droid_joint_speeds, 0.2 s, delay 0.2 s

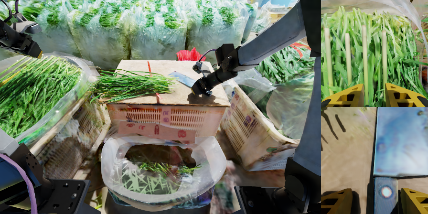R joints 8 119 71 -8 -26 -31, 461 -159 26, 42 51 -75, 74 -67 -4, 48. L joints 32 114 108 -58 16 40, 430 516 189, 50 -1 -87, -18 -98 -9, 18. Camera -73 -1 404, 72 2 -69, 4 -100 0

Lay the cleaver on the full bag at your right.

[-0.01, 0.01, 0.00, -0.02, -0.03, -0.02, 0.53, 0.00, 0.00, 0.00, 0.00, 0.00, 0.00, 0.81]
